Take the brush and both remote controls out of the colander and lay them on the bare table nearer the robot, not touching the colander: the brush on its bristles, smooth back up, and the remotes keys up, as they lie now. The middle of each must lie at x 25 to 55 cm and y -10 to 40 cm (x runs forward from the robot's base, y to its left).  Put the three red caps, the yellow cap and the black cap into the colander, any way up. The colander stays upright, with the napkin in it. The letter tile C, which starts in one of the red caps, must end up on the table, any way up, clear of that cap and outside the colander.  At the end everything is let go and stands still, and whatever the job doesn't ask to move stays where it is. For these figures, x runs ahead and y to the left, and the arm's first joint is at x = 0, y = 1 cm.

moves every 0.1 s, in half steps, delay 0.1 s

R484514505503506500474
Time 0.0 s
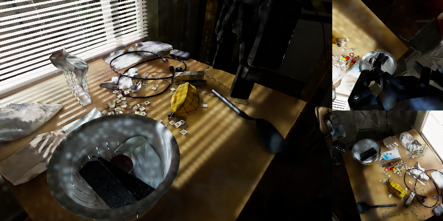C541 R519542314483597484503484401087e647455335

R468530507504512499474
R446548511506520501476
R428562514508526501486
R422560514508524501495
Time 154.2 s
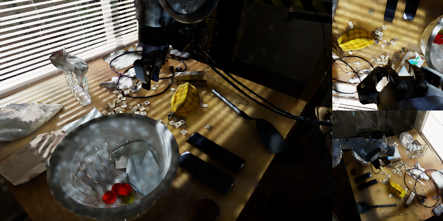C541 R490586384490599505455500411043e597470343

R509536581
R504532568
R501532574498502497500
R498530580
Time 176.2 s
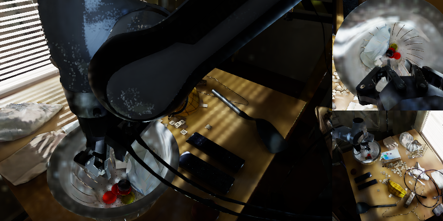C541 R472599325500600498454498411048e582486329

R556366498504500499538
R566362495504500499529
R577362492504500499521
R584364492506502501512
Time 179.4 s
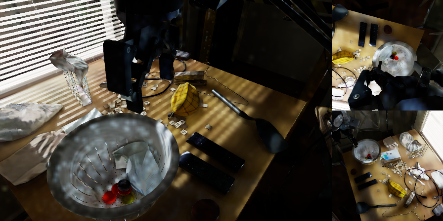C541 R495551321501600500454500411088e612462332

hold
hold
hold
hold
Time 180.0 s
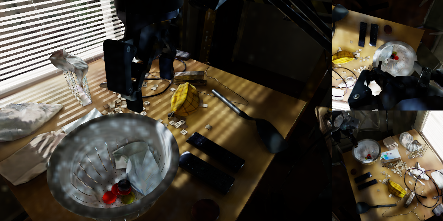C541 R495551321501600500454500411088e612462332

done
